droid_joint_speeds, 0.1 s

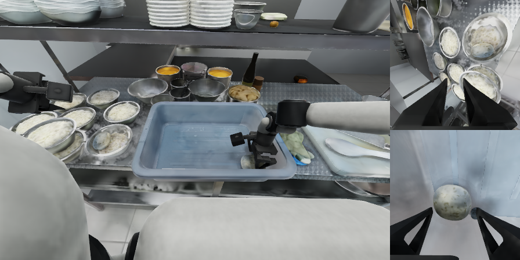R joints -64 64 -79 -130 6 57 -60, 352 -173 57, -14 2 -99, 99 -6 -14, 89. L joints -79 108 -77 -107 2 -12 -35, 412 471 259, 63 1 -78, -78 0 -63, 32. Torso joints 629. Base. Camera 64 60 506, 70 0 -72, 1 -100 1

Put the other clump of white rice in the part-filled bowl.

[0.04, 0.01, 0.00, -0.04, 0.00, 0.05, 0.07, 0.00, 0.00, 0.00, 0.00, 0.00, 0.00, 0.00, 0.00, 0.64, 0.000, 0.000, 0.000, 0.00]
